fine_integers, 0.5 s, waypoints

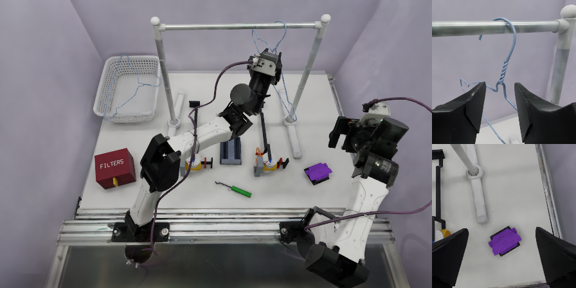R 244 -383 275, 86 -11 -50, -13 -99 0, 86. L 430 -139 440, 80 -35 48, -42 -91 2, 39. Camera -177 35 956, 50 0 -87, 0 -100 0
24400,-38290,27459,26598,-1708,15439,8580,42984,-13851,43961,14100,-2765,23585,3908

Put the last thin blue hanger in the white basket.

24403,-38277,27469,26597,-1700,15448,8580,45980,-15431,44344,14475,-3053,23451,3966
